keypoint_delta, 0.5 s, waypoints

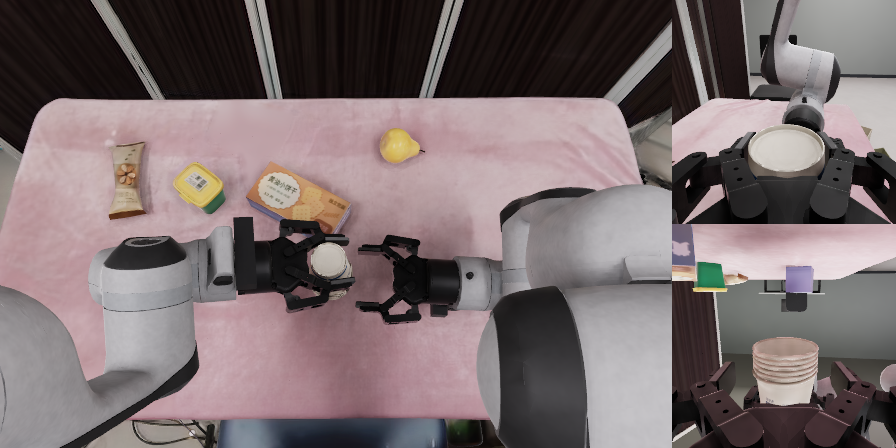R 33 696 183, -100 -1 6, -6 0 -100, 85. L 2 615 186, 97 21 13, 13 0 -99, 54. Camera 839, -1 93 37, 100 1 0

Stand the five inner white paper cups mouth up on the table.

R447500500501498502499498502 L500500500500500500500500500
